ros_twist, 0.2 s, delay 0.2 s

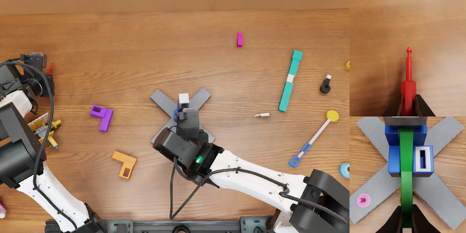R 261 -4 93, 61 6 -79, 8 -100 -2, 10. L 478 439 38, 69 -5 -72, -8 -100 0, 13. Camera 21 36 913, 34 -1 -94, -2 -100 0

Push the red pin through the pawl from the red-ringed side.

right_twist: {linear: {x: 0.001, y: -0.001, z: 0.002}, angular: {x: 0.00, y: 0.00, z: 0.00}}
right_gripper: {position: 0.000}
left_twist: {linear: {x: 0.000, y: 0.000, z: 0.000}, angular: {x: 0.00, y: 0.00, z: 0.00}}
left_gripper: {position: 0.000}
